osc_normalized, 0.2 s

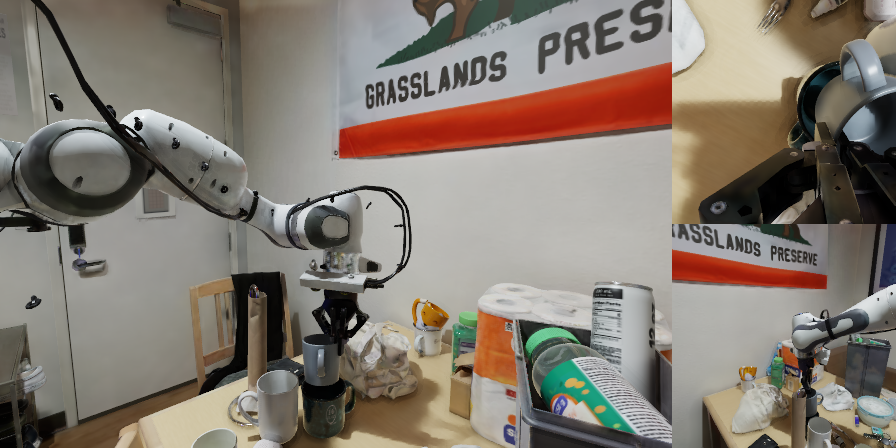R 709 78 184, -12 -9 -99, -52 85 -1, 5. Camera 267 -459 545, 62 77 -12, 78 -63 0

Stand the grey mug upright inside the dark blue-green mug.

[0.001, -0.002, -0.001, 0.000, 0.000, 0.000, 0.99]
